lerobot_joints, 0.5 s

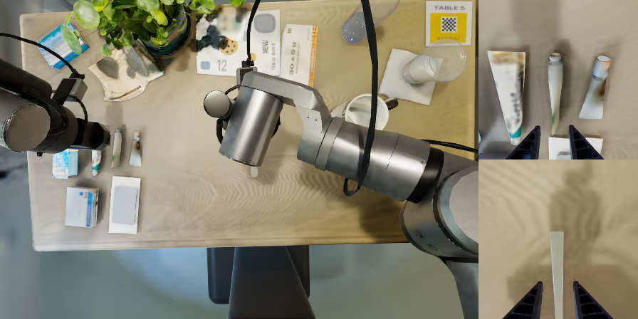R joints -80 -16 84 -63 -71 67 -23, 397 8 42, 15 1 -99, 4 -100 0, 28. L joints -48 66 -51 -81 78 80 71, 353 361 83, -8 0 -100, -9 -100 1, 25. Camera 333 25 699, -5 2 -100, -3 -100 -2
{"right_j1.pos": -79.8, "right_j2.pos": -16.3, "right_j3.pos": 83.8, "right_j4.pos": -63.0, "right_j5.pos": -70.8, "right_j6.pos": 66.8, "right_j7.pos": -23.0, "right_grip.pos": 27, "left_j1.pos": -47.7, "left_j2.pos": 65.9, "left_j3.pos": -51.2, "left_j4.pos": -80.7, "left_j5.pos": 77.8, "left_j6.pos": 80.0, "left_j7.pos": 70.8, "left_grip.pos": 25}

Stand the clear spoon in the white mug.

{"right_j1.pos": -78.8, "right_j2.pos": -13.1, "right_j3.pos": 83.7, "right_j4.pos": -55.4, "right_j5.pos": -72.0, "right_j6.pos": 65.0, "right_j7.pos": -28.3, "right_grip.pos": 27, "left_j1.pos": -47.7, "left_j2.pos": 65.9, "left_j3.pos": -51.2, "left_j4.pos": -80.7, "left_j5.pos": 77.8, "left_j6.pos": 80.0, "left_j7.pos": 70.8, "left_grip.pos": 25}
